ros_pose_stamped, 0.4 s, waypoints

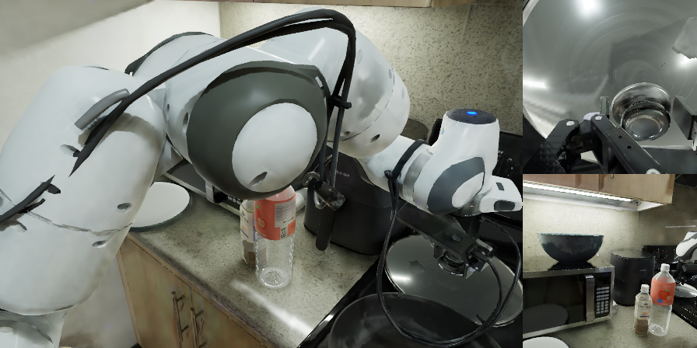R 680 -296 112, 22 -10 -97, 37 93 -1, 62. Camera -13 -332 618, 70 54 -46, 61 -79 0
pose: {position: {x: 0.6804, y: -0.2957, z: 0.1121}, orientation: {x: 0.188, y: 0.974, z: -0.028, w: 0.120}}
gripper: {position: 0.0621}

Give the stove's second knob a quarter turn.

pose: {position: {x: 0.6876, y: -0.2960, z: 0.1202}, orientation: {x: 0.191, y: 0.973, z: -0.025, w: 0.126}}
